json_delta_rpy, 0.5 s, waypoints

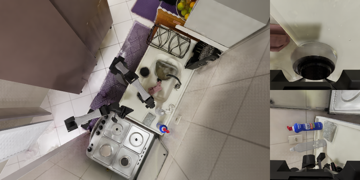R 340 -18 272, 91 8 -41, -41 -4 -91, 46. L 331 167 108, -27 13 -95, -44 -90 0, 44. Camera 345 42 1466, -5 9 -99, 89 46 0

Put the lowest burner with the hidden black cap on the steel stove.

{"right": {"position": {"x": -0.2, "y": 0.5, "z": 0.6}, "rotation": {"roll": 0.1, "pitch": -0.1, "yaw": 0.0}, "grip": 0.66}, "left": {"position": {"x": 12.9, "y": -9.2, "z": 14.8}, "rotation": {"roll": -8.1, "pitch": -9.4, "yaw": 2.1}, "grip": 0.73}}
